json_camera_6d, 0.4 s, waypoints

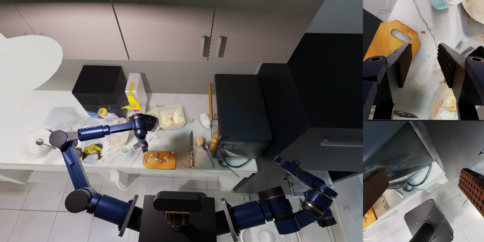R 505 215 966, 4 -5 100, 77 64 0, 75. L -253 167 1232, -17 33 93, -50 -84 21, 32. Camera 1343, -1 -52 -86
{"right": {"position": [0.505, 0.215, 0.966], "rotation": [0.636, -0.769, -0.068, 0.770, 0.638, 0.001], "gripper": 0.075}, "left": {"position": [-0.253, 0.167, 1.232], "rotation": [-0.852, 0.426, -0.304, -0.497, -0.842, 0.212], "gripper": 0.032}}

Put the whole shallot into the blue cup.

{"right": {"position": [0.505, 0.215, 0.966], "rotation": [0.636, -0.769, -0.068, 0.770, 0.638, 0.001], "gripper": 0.075}, "left": {"position": [-0.188, 0.199, 1.312], "rotation": [-0.531, 0.727, -0.435, -0.847, -0.455, 0.273], "gripper": 0.033}}
